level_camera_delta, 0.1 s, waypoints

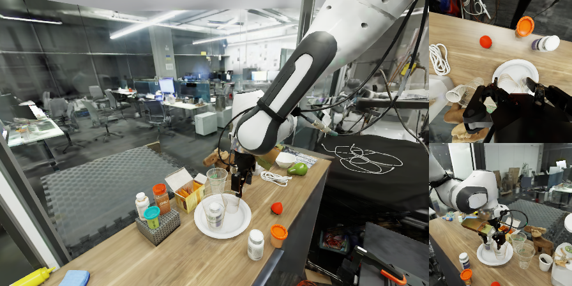R 87 410 512, -1 100 3, -55 2 -84, 73. Camera 541, -2 40 92, 100 5 0

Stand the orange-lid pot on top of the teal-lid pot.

R541499452500504503501
